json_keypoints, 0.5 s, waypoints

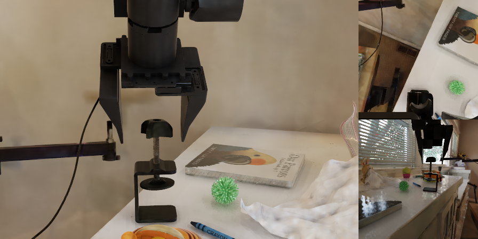R 385 87 117, -6 53 -85, 99 12 0, 74. Camera 421 -465 253, 0 98 -21, 100 0 0
{"arm": {"points": [392.5, 23.9, 218.9, 338.3, 81.8, 117.3, 431.6, 92.8, 117.2]}}

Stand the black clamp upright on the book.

{"arm": {"points": [390.6, 16.0, 151.3, 336.1, 97.3, 67.5, 429.7, 105.3, 67.0]}}
